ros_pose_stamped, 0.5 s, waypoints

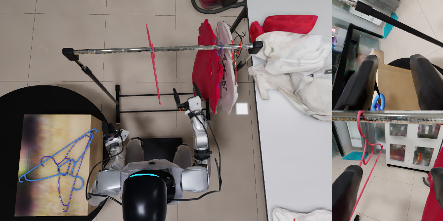R 352 -141 908, 95 29 -9, 29 -96 -2, 77. L 231 217 734, 89 35 -29, -8 -51 -86, 33. Camera 86 -25 1863, 18 -4 -98, -3 -100 3
right_pose: {position: {x: 0.3522, y: -0.1406, z: 0.9081}, orientation: {x: -0.733, y: -0.102, z: -0.665, w: 0.103}}
right_gripper: {position: 0.0766}
left_pose: {position: {x: 0.2308, y: 0.2170, z: 0.7337}, orientation: {x: -0.750, y: 0.289, z: -0.440, w: 0.401}}
left_gripper: {position: 0.0328}

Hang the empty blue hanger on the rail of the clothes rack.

right_pose: {position: {x: 0.3523, y: -0.1405, z: 0.9083}, orientation: {x: -0.733, y: -0.102, z: -0.665, w: 0.104}}
left_pose: {position: {x: 0.1758, y: 0.2546, z: 0.7567}, orientation: {x: -0.617, y: 0.357, z: -0.355, w: 0.605}}
left_gripper: {position: 0.0345}
